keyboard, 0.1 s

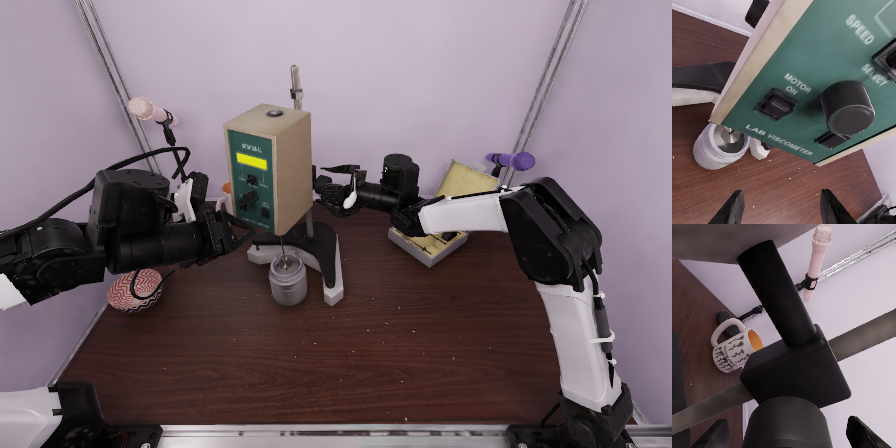R -29 394 624, -91 3 42, 17 -89 42, 72. L -165 355 405, 57 46 68, 77 -59 -24, 47. Camera 641, 0 63 77, 100 0 0

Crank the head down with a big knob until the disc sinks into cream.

R> k10 j5 L> x1
